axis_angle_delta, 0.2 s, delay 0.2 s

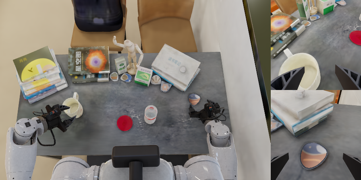R 378 -333 59, 81 14 -57, 17 -99 0, 89. L 313 323 155, 49 -53 -69, -77 -63 -6, 61. Camera 13 -9 1305, 34 1 -94, -1 -100 -2

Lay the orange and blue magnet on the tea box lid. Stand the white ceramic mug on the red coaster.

right position: -0.5 -0.2 -0.3; rotation: 0.06 1.00 0.06 0.5; gripper: 9.0
left position: 0.0 0.9 -0.1; rotation: 0.75 0.37 0.56 1.5; gripper: 6.0
